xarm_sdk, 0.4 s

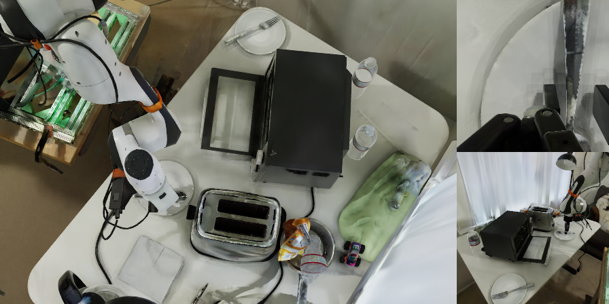R 399 -292 25, -1 1 -100, -34 94 1, 30. Camera 719 -508 1449, -12 28 -95, 92 38 0
arm.set_servo_cartesian([399.0, -291.7, 25.0, 179.2, -0.2, -160.4])
arm.set_gripper_position(286)

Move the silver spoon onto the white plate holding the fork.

arm.set_servo_cartesian([401.0, -293.9, 18.4, 179.5, -0.2, -159.9])
arm.set_gripper_position(291)
